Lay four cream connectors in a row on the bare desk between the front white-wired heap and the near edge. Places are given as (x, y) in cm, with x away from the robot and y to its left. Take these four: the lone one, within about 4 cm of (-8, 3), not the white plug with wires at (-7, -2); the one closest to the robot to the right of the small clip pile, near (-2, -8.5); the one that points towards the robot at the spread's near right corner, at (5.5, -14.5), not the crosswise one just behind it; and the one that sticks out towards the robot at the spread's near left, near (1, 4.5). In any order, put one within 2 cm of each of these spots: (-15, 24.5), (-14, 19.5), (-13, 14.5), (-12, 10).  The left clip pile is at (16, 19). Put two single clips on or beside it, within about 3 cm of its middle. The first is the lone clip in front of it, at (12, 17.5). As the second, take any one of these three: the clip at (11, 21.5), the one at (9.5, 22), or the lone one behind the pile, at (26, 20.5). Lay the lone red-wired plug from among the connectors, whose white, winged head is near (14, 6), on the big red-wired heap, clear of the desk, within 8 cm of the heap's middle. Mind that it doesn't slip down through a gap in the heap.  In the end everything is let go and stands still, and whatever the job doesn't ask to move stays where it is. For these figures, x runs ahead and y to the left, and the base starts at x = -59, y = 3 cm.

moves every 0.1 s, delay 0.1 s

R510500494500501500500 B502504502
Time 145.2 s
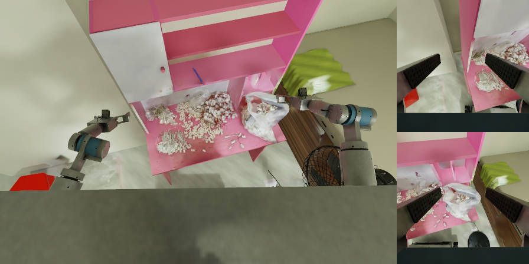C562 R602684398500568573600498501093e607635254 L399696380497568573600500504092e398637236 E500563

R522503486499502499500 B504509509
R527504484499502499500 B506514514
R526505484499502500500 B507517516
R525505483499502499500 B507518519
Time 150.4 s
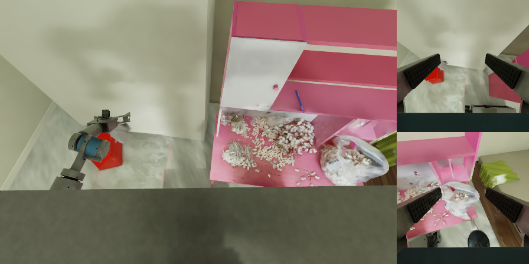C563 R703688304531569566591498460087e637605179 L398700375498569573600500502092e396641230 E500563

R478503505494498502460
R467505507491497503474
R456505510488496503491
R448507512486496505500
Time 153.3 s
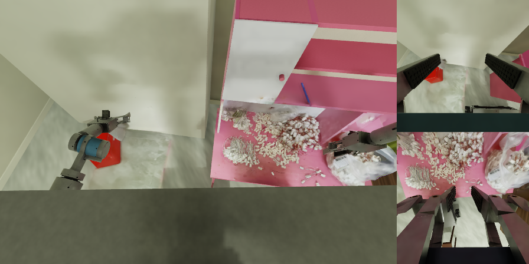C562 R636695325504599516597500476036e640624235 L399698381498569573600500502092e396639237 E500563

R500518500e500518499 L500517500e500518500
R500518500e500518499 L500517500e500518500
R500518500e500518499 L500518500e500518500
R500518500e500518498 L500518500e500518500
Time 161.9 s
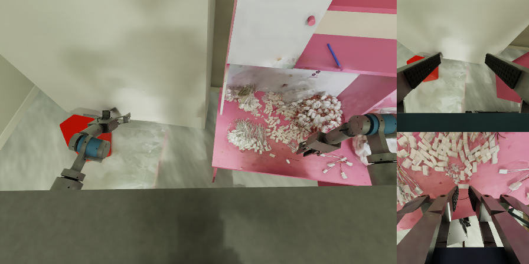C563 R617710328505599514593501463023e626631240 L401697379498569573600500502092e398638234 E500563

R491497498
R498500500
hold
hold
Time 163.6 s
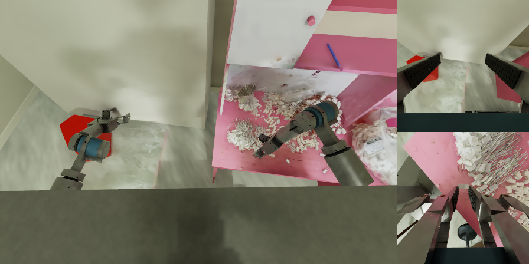C563 R562708328489599510567500574023e616632257 L401697379498569573600500502092e398638234 E500563

R450498502500468500500
R453506502500470500500
R456513502500472501500
R475520501500484500500
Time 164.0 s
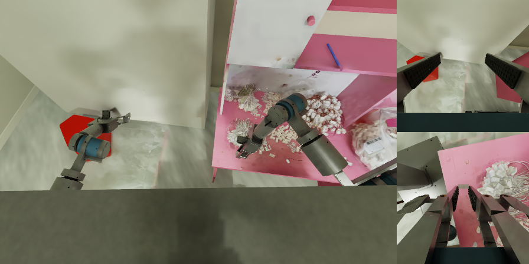C563 R541709328486599504526500597023e607631268 L401697379498569573600500502092e398638234 E500563

R492526501500496500500
R499521500
R500514500
R500509500
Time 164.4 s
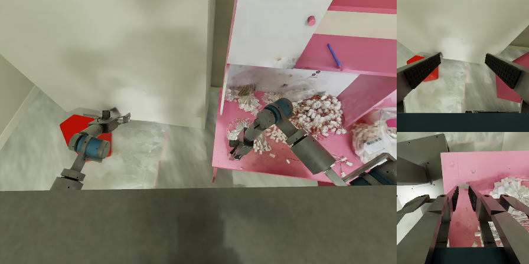C563 R537717329486599502517500599023e603631269 L401697379498569573600500502092e398638234 E500563

R500505500
R500503500500500500513
R500502500500500500513
R499501500500500500509
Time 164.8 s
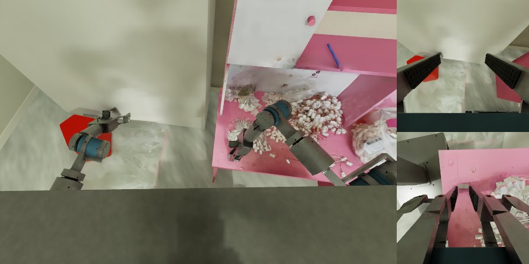C563 R537719329485599503517500599030e603631269 L401697379498569573600500502092e398638234 E500563

hold
hold
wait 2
R502492499
R502483499
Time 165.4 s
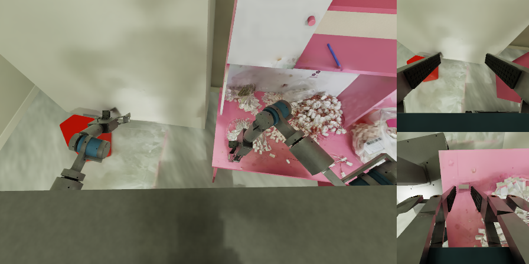C563 R536719328486599503516500599034e603631269 L401697379498569573600500502092e398638234 E500563

R507469500500501500500
R513458500500503500500
R533469501499512499486
R552483501499520499486
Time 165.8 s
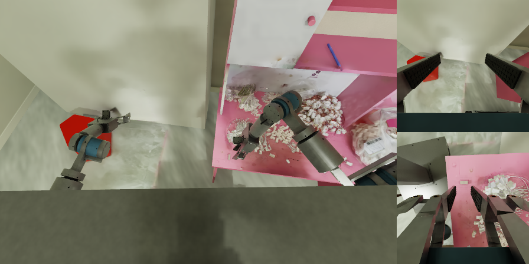C563 R541705328485599503522500598032e607630269 L401697379498569573600500502092e398638234 E500563

R560493502499523498492
R562500501498524498500
R563502501497524498500
R562502501497524498500
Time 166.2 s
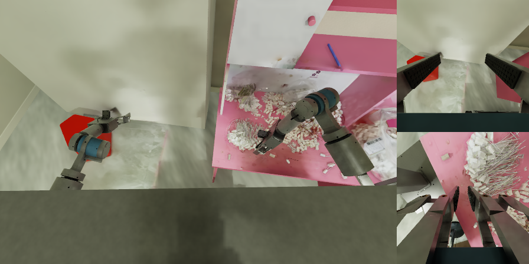C563 R567702330489599505554501584020e619629263 L401697379498569573600500502092e398638234 E500563

R562500502498525498500
R562501502498524498500
R562501502498524499500
R562501501498525499500
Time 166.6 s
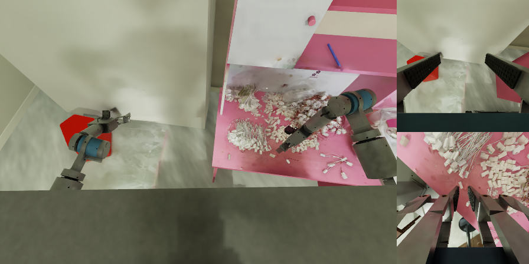C563 R594702331494600505581502558020e629627257 L401697379498569573600500502092e398638234 E500563

R562501501498524498500
R562500501498524498500
R562500501498525498500
R562501502498525498500
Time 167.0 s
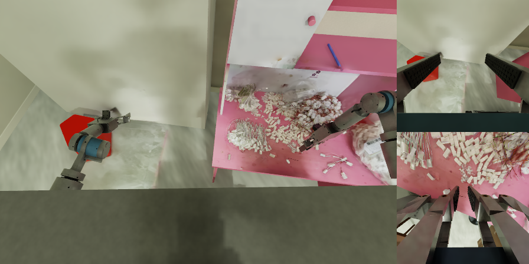C563 R620702331497600503597502524020e637624254 L401697379498569573600500502092e398638234 E500563

R554504503498521499500
R547507504499518499500
R528514506500511499500
R511521506500504500500
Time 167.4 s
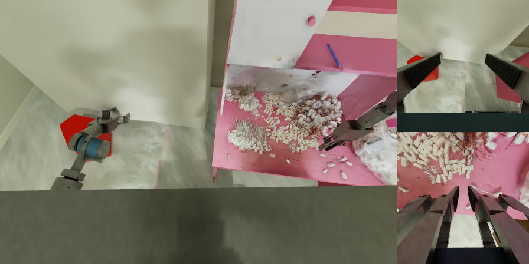C563 R642705331500600501600500494020e641621254 L401697379498569573600500502092e398638234 E500563

R502517505
R500512504e492504505
R500509503e493504504
R500507502
